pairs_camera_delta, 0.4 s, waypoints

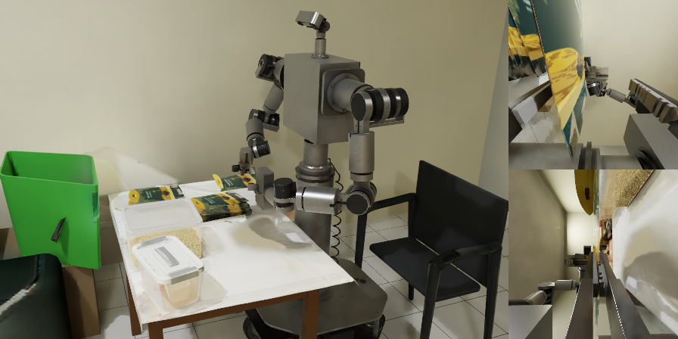R -48 24 2063, -9 35 -93, 0 94 35, 2. L -3 36 1962, -38 -31 87, -1 -94 -34, 78. Camera 908, 0 -94 -34

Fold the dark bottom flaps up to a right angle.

R: position x=-19 y=+3 z=-7 rotation rx=+0.1 ry=-0.2 rz=+0.0 grip=-2 | L: position x=+22 y=-2 z=+5 rotation rx=+0.0 ry=-2.1 rz=-0.6 grip=-1
